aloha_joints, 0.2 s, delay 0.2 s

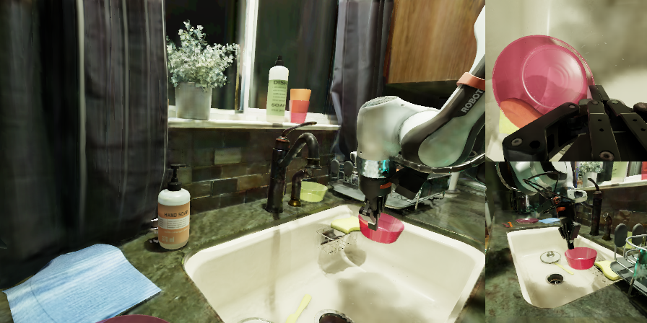R joints 16 0 -18 -152 -37 150 21, 422 -53 19, 3 -30 -95, -13 94 -31, 2. Camera 126 600 296, 81 -55 -19, -55 -83 6
[0.278, 0.008, -0.322, -2.647, -0.644, 2.627, 0.374, 0.03]

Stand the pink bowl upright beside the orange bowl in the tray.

[0.266, -0.405, -0.315, -2.663, -0.546, 2.262, 0.169, 0.00]
